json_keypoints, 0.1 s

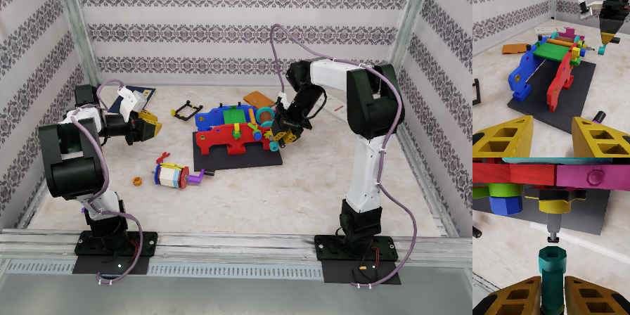R 292 -121 114, -9 42 -90, 14 -89 -43, 15. L 267 225 188, 49 -82 -29, -86 -51 0, 26. Camera -534 -14 820, 73 2 -69, 2 -100 0
{"right": {"points": [302.6, -171.9, 222.2, 289.6, -105.6, 121.4, 294.7, -137.2, 106.3]}, "left": {"points": [208.5, 323.4, 222.9, 247.3, 213.0, 187.5, 287.1, 236.7, 187.6]}}

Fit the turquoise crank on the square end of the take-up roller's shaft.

{"right": {"points": [304.6, -171.1, 223.1, 293.4, -111.9, 118.8, 296.3, -129.8, 110.3]}, "left": {"points": [208.6, 323.4, 222.9, 247.3, 213.0, 187.6, 287.3, 236.8, 187.7]}}
